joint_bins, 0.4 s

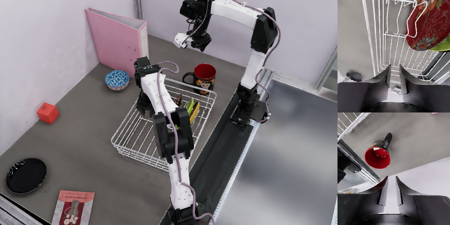R joints -6 87 88 -83 -6 -75, 278 -354 213, 13 9 -99, 93 -36 9, 24. L joints -43 111 103 -65 4 33, 307 34 159, 16 -26 -95, -96 -25 -9, 26. Camera -107 614 1031, 31 -55 -78, -87 -49 0

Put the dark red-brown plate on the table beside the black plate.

128 128 128 128 128 128 68 115 140 146 116 142 124 74
